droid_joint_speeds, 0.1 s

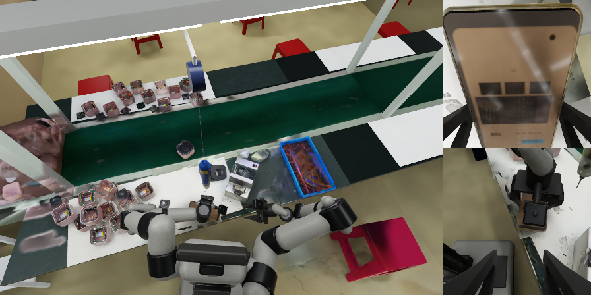R joints 25 150 -5 -145 51 -49 -19, 250 -123 192, -2 86 -50, 100 2 1, 45. L joints -29 41 -81 -124 -57 72 -80, 284 83 35, -1 11 -99, -99 12 3, 80. Camera -82 -20 1304, 51 3 -86, 8 -100 2

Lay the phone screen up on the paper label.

[0.00, 0.00, 0.00, 0.00, 0.00, 0.00, 0.00, 0.49, 0.11, 0.05, 0.07, 0.01, 0.01, -0.09, 0.09, 0.25]
